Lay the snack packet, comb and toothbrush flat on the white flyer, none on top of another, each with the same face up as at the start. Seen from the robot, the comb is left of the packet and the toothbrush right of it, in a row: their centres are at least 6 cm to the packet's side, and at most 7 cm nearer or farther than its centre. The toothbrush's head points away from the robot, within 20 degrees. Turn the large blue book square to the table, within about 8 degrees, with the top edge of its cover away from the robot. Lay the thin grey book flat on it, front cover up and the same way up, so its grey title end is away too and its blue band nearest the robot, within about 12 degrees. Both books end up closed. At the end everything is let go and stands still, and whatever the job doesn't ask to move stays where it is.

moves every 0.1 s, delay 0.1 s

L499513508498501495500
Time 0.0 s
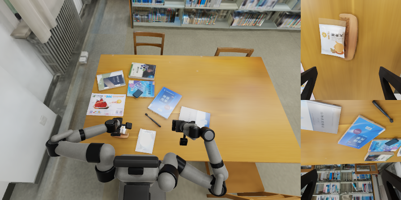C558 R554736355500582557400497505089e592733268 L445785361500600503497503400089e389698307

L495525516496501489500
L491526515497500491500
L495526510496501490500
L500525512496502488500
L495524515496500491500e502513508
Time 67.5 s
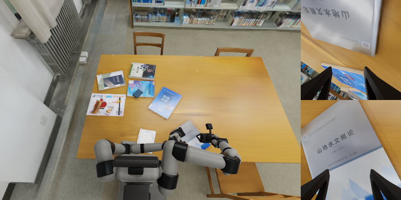C558 R603801358461581544592535517056e594691289 L562802365522579557420548464046e462765319

R502499519502482501500 L515495473498492500500e525497493
R503501518501482500500 L513500478499494500500e522495495
R502501516501484500500 L511503485500495500500
R499501511501489501500 L507505490500496500500
R499507507500494502500 L505504492
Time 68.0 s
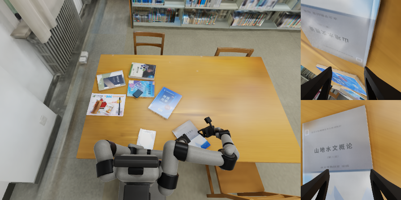C558 R605800368450580533583533545056e595699294 L568803352514581557423545455046e472764315

R500511506500496501500 L505502496501498499500
R499511507500497501500 L504502497e507495502
R498508505500497501500 L504501497501498499500e506494504
R499506505 L503499500
R500505503 L503498501
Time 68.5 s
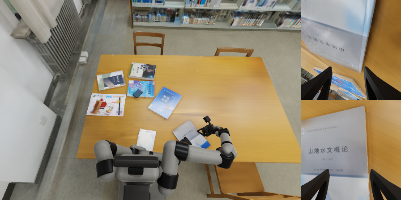C558 R606804371448580531581533549056e596705297 L569805349513581557424545453046e476764313

R499505503500498501500 L502500500
R500505503 L502500500
R500505504 L503500499501498499500
R499504502500498501500 L503499499
R498502501 L502498501
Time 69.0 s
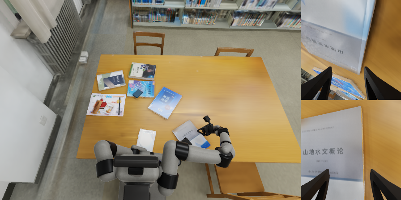C558 R607806372448580530580533550056e596708298 L570807347512582557424544452046e477764312

L501497503e501497505
L501497504e501497505
L501497505
L500497505
L500498503
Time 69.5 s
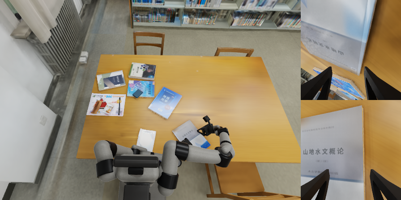C558 R606807372447580529579534551056e595709299 L570806347512581557424545452046e478763312

L500499502
hold
hold
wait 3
R500511497 L500511501
R499523493501500499500 L499523501499500499500
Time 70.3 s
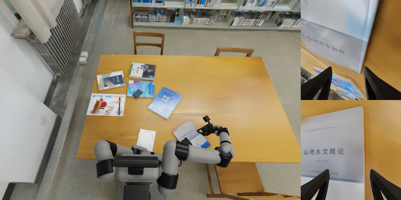C558 R606807373447579529579534551056e595709299 L570806348513580558425546453046e478763313

R498525493 L498523499
R498521495 L498517497
R500513499 L500511497
R501508501 L501510497
R499504499 L503507498
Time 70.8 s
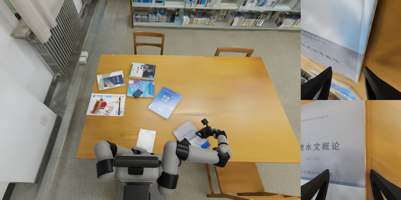C558 R605816370446579529578534552056e595715300 L570814349513580558425547453046e478764311

R496502496 L506504500
R494501495 L508500502
R495500495 L508500501
R496501496 L505501500
R494503495 L505499500
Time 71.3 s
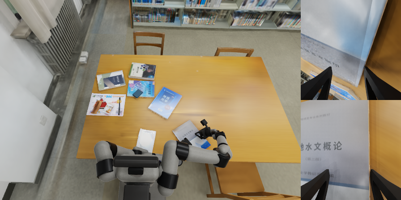C558 R604816369448580530579532552056e595714299 L572815350512581558426546452046e481763310

R493504494 L505498500
R492506492 L505497500
R491506492498500502500 L505495500
R489505491498500503500 L505494501
R488503492498500503500 L505491501
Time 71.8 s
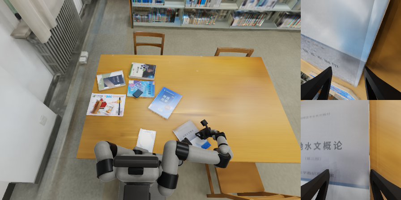C558 R605816369450581531580530552056e595713298 L572815350512581557425545451046e481763310

R488501491498499503500 L505489501
R488495494498499503500 L505483501
R488488497498499503500 L506476503
R489483499499499503500 L507472504
R489482497499499503500 L507470502502502499500
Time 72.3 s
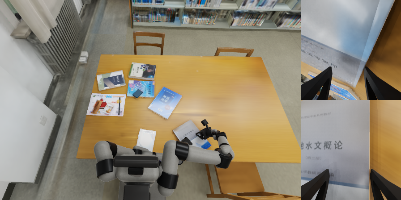C558 R605812368450581531580530551056e596709297 L572812350511583555426543449046e481762311

R489491495498500503500 L506479502502502499500
R489499495498500503500 L506487502502502498500
R488503494498499503500 L505491502
R488504495498499503500 L505491502
R488503495498499503500 L506491502
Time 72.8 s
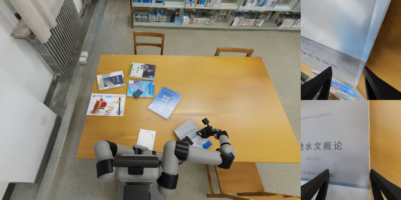C558 R605808368450581532581530551056e596706296 L572808350511583555425543450046e480762313

R488504495498499503500 L506491502
R488504495498499503500 L506491501
R489504496498499503500 L505491502
R489504496498499503500 L505492502
R488504496498499503500 L505492502
R488504496498499503500 L505492502
R488504496499499503500 L505492502
R488504496499499503500 L505492502
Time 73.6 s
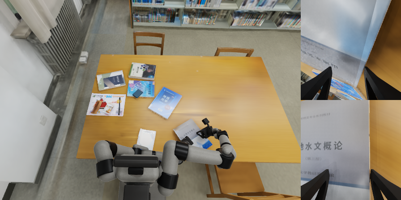C558 R605808368450581531581530551056e596705296 L572807350511583555425543450046e480762313

R487502499499500503500 L504491505
R487500502498500503500 L502491508
R485498506499501503500 L500489514502500499500
R484498509499502503500 L498489518
R481497514500504504500 L496487522
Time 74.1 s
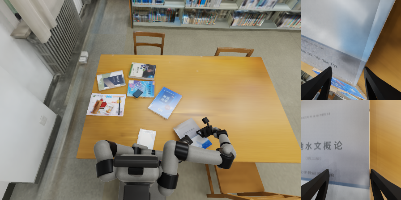C558 R605807370452581532582530548056e596705296 L571806353511582556425543451046e479761315

R480496517500504504500 L494486525
R479497519500504504500 L494489526
R478499519500504504500 L494492526503502499500
R479501519500504503500 L495494525503505499500
R479501519500504503500 L495494525502506499500
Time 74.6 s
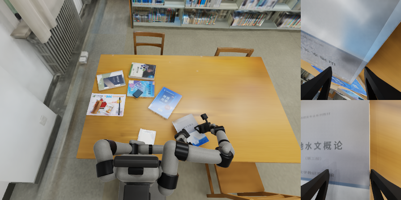C558 R602805378454581537586530540056e595706298 L566804365511582556424543451046e474760320

R478499521501504504500 L495493525502506498500
R479499520501505504500 L496493524502506498500
R479500520500505504500 L497493524502507498500
R480500520500504503500 L497492523502507498500
R479499521501504503500 L497492524503507498500
